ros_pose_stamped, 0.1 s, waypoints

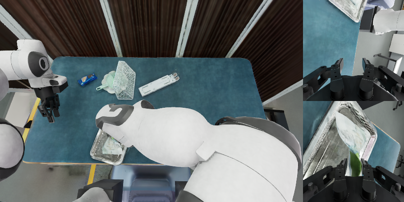R 323 192 55, -18 58 -79, -24 75 61, 32. L 377 445 174, -69 -2 -72, -71 -15 69, 46. Camera 195 -16 843, 37 1 -93, 2 -100 0
right_pose: {position: {x: 0.3227, y: 0.1924, z: 0.0552}, orientation: {x: 0.146, y: -0.935, z: -0.319, w: 0.047}}
right_gripper: {position: 0.0322}
left_pose: {position: {x: 0.3771, y: 0.4449, z: 0.1741}, orientation: {x: 0.707, y: -0.601, z: -0.276, w: 0.250}}
left_gripper: {position: 0.0457}

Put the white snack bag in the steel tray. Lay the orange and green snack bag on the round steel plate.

right_pose: {position: {x: 0.3227, y: 0.1922, z: 0.0556}, orientation: {x: 0.149, y: -0.934, z: -0.322, w: 0.049}}
right_gripper: {position: 0.0319}
left_pose: {position: {x: 0.3755, y: 0.4439, z: 0.1768}, orientation: {x: 0.707, y: -0.602, z: -0.276, w: 0.250}}
left_gripper: {position: 0.0463}
